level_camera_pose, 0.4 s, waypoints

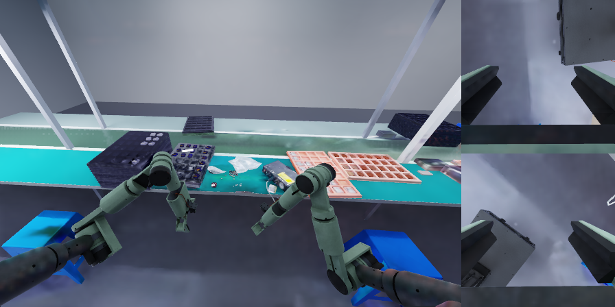R 138 612 369, -19 96 22, 78 1 62, 75. L -169 629 393, 13 99 -2, -10 0 -100, 75. Base. Camera 780, 0 57 82, 100 -1 0
R535653342481596522578501562075 L458657348513599498490500400075 B500500500

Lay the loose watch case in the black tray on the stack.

R534653342481596522578501562075 L458657348514599499491500400075 B519498503
